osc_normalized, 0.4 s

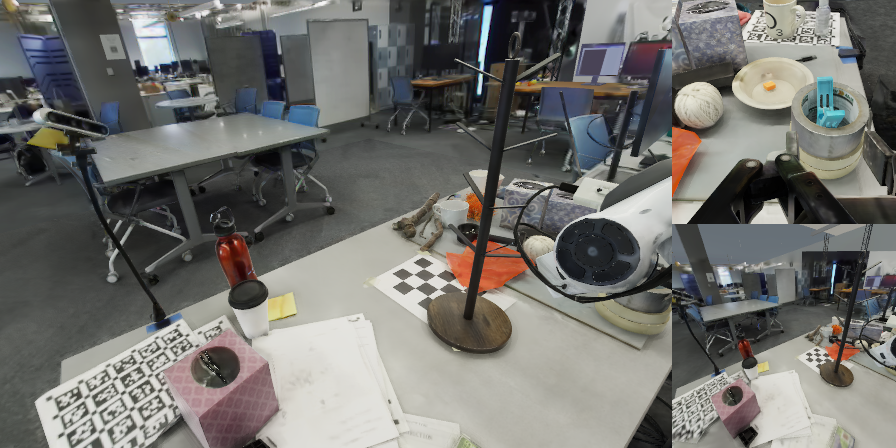R 497 -202 184, 0 -88 -47, -100 1 -2, 52. Camera 441 472 539, 70 -55 -46, -64 -77 -6

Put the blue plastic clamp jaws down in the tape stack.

[0.014, 0.067, 0.035, 0.110, -0.003, 0.008, -1.00]
